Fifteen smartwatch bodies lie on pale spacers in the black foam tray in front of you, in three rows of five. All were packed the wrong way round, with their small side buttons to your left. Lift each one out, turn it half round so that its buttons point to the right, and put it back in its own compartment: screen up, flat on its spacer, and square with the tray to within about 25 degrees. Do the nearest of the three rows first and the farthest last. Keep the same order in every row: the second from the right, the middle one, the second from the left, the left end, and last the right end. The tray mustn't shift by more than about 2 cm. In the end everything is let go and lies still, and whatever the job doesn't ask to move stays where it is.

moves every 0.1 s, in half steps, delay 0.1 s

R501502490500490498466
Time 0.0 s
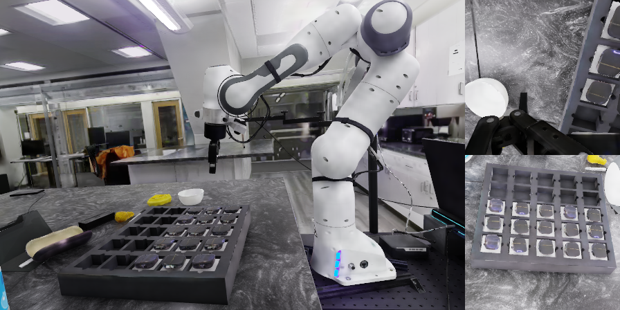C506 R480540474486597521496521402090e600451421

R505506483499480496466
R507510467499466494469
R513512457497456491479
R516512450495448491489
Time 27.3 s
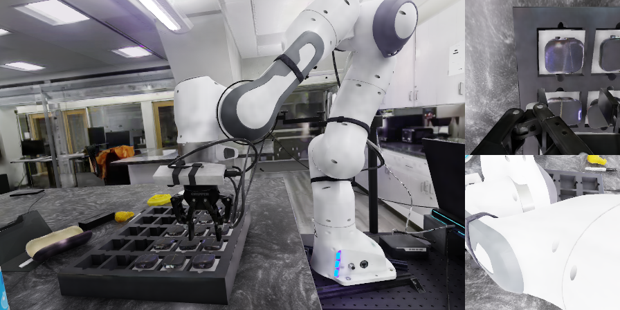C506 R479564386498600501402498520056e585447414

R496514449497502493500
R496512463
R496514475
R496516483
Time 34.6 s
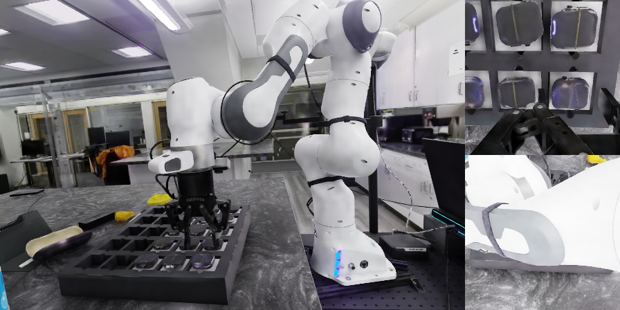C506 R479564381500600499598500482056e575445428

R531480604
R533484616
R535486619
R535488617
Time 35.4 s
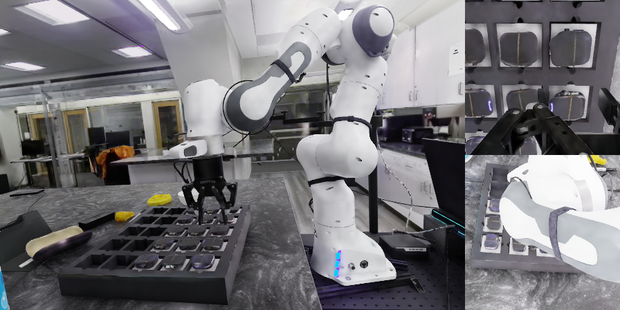C506 R484562407501600498598499482056e589448436

R534492612
R534492610
R536492611
R536492611
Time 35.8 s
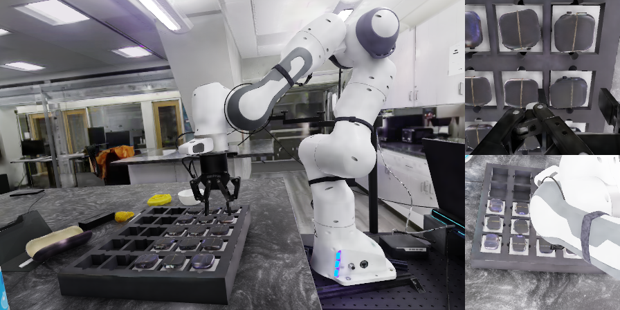C506 R486562422500600498598499482056e596450437

R536492611
R534496608
R534500608
R535504604
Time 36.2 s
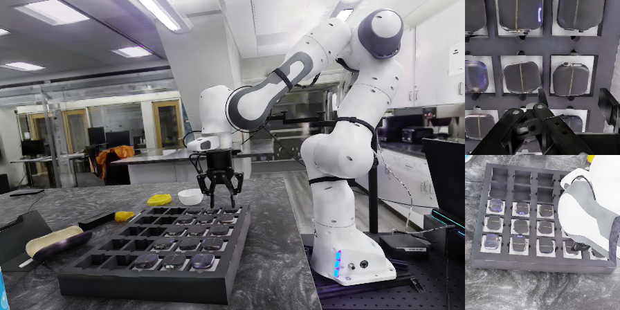C506 R489562437500600498598500482056e600452437

R528502579
R526508567
R524512556
R522516554
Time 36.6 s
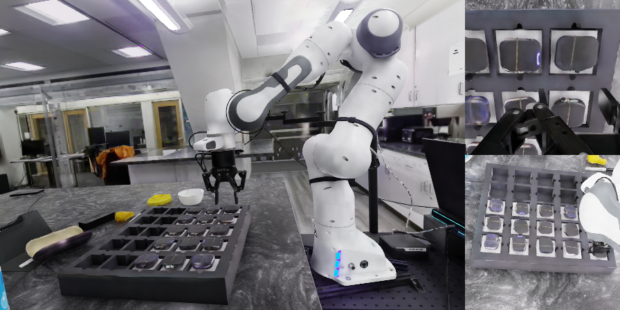C506 R491563448500600498598500482056e602453437

R517516549
R512520540
R509522532
R508524528
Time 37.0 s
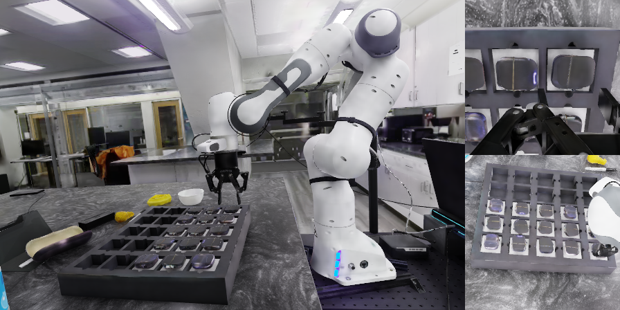C506 R493566452500600498598500482056e602453437

R508524526
R507516523
R507516523
R507516523
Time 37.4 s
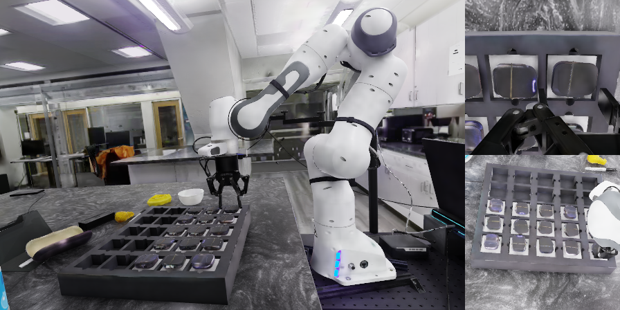C506 R493568453500600498598500482056e600452437

R507516523
R509512524
R507508521
R507504519
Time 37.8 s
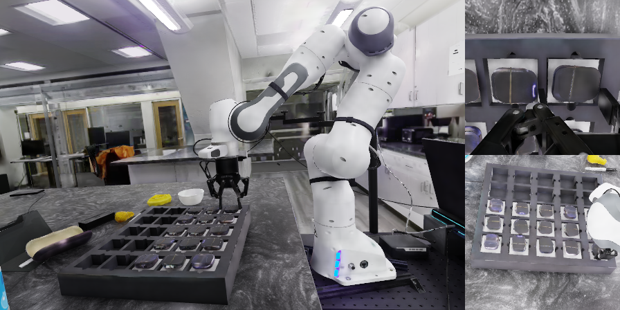C506 R493570454500600498598499482056e599451437

R507502519
R507502519
R507502519
R506502515
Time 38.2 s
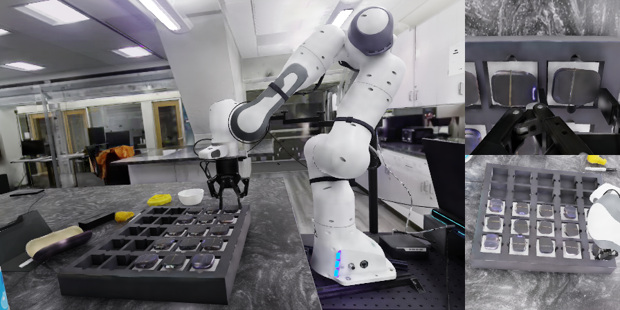C506 R494570455500600499598500482056e599451436

R503500509
hold
hold
hold
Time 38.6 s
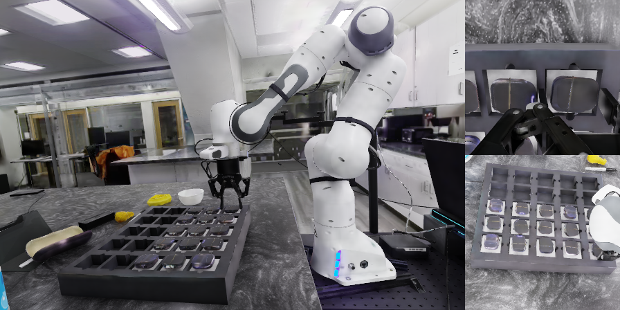C506 R494571456500600500598500481056e599451436

hold
R500498498500500500476
R500498498500500500476
R500498498500500500479
R500498498500500500488
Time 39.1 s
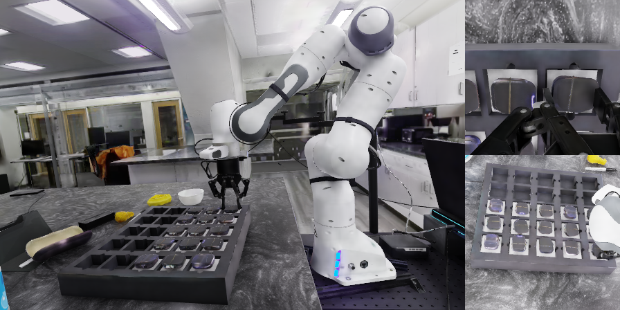C506 R494571456500600500598500482045e599451436

R500484498500500500488
R500470498500500500488
R502452498500518500490
R504436499498534500490
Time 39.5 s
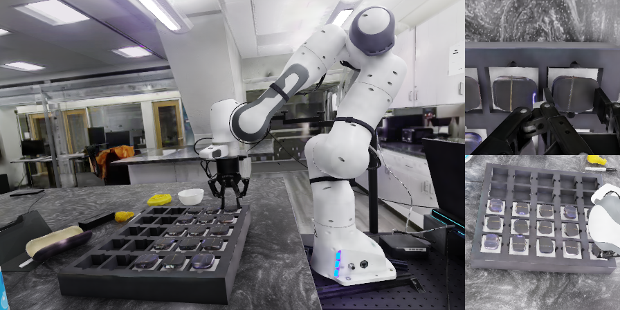C506 R494570456500600501598500482045e600451435

R504446499498580500490
R503460496496618499490
R503478494496644499490
R505488495496656497490
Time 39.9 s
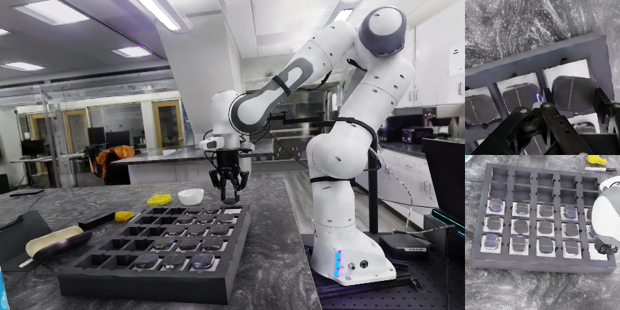C506 R494563457498600501585502447045e603453431

R503494494496660497490
R503498494496662497490
R501502494496664497490
R499504494496664497490
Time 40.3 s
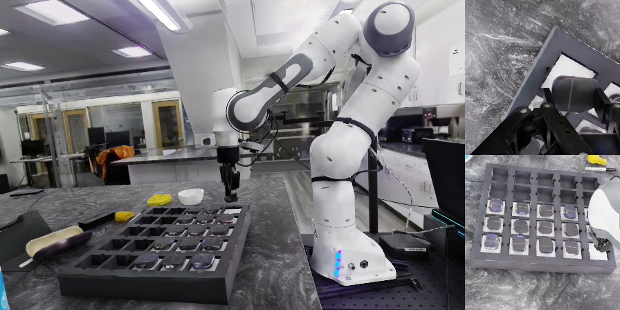C506 R495562457499600501522501402045e602452423

R497506495496664497490
R497506495496664499490
R495506495496664499490
R495504495498664500490
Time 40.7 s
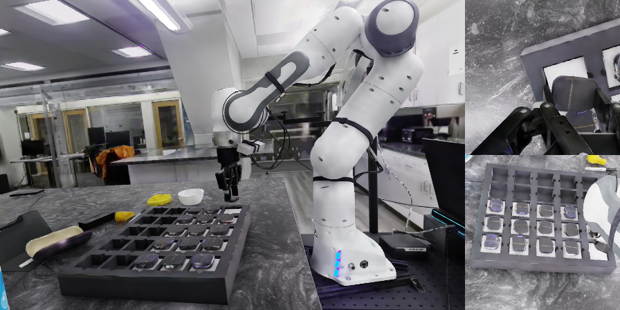C506 R495562457500600501444501417045e599452414

R495504495498664500490
R495502493498664500490
R493514493496632499490
R493524493496596499490
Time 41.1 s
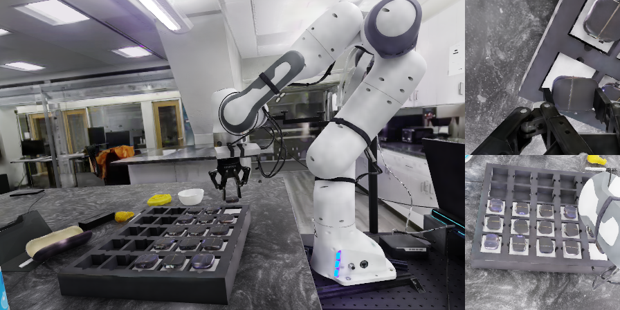C506 R495562457500600502402500482045e595452407

R493528491496564499490
R493530491496540499490
R493528491496524499490
R493526491496514499490
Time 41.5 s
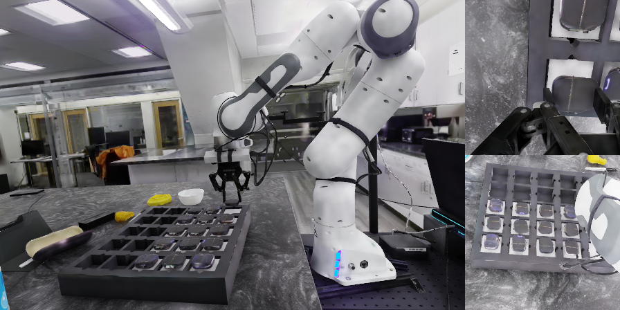C506 R495566457500600502401500513045e592451405

R494524489496510499490
R492524489496508499490
R492524489496508499490
R492518489496508499490
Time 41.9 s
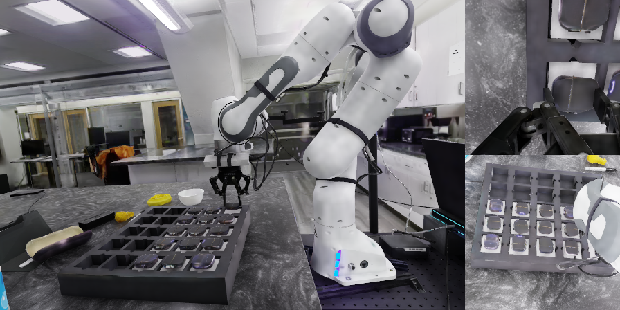C506 R495569457500600502401500516045e590450405

R494512489494508499490
R493506491494506499490
R491504491496506501490
R491502491496506501490
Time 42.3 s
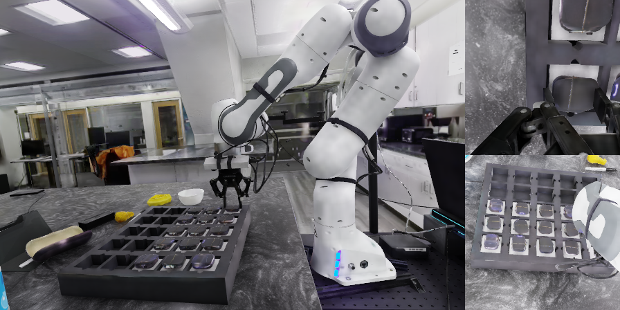C506 R495570457500600502401500516045e589450406

R491502491496506501490
R493504491496504499490
R495502493
R495500495
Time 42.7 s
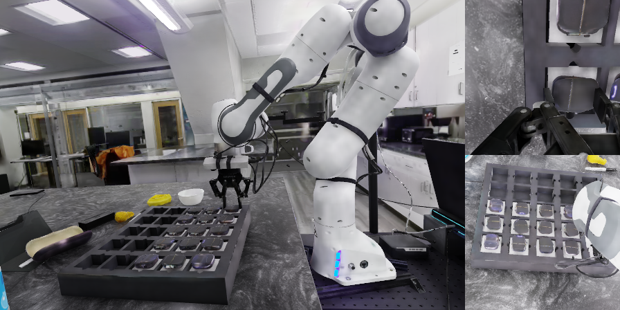C506 R495571457500600500402500518045e589450406

R494498497
R494498497
R496498497
R496498497
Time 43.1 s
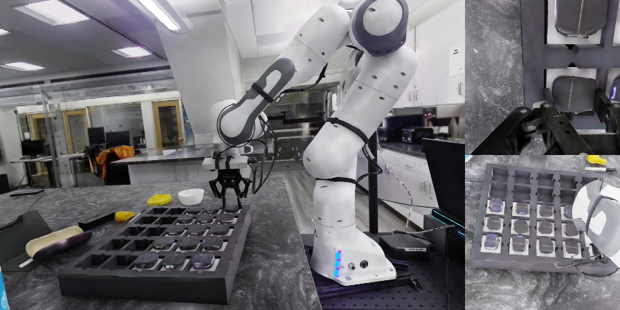C506 R495571456500600500402500519045e588449407

hold
hold
hold
hold
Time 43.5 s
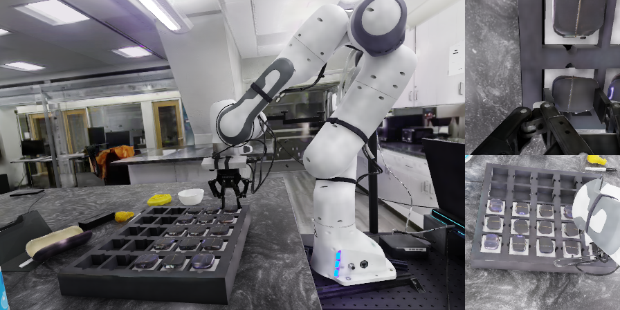C506 R494571456500600500402500518045e588449407

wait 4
R504498501500502500514
R504496501500502500512
R504478501500500500512
R504462501
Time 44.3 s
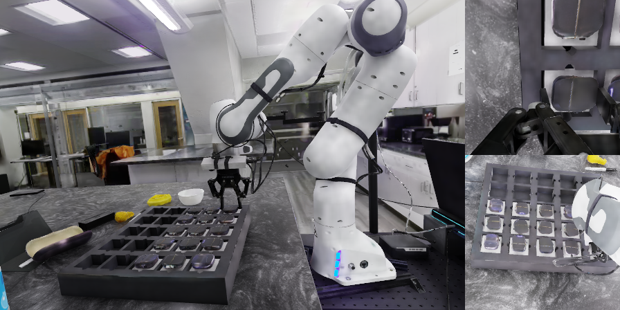C506 R494570456500600500402500519055e588449407

R488454488
R473452476500496500500
R454466457500492500500
R440482444500490500500
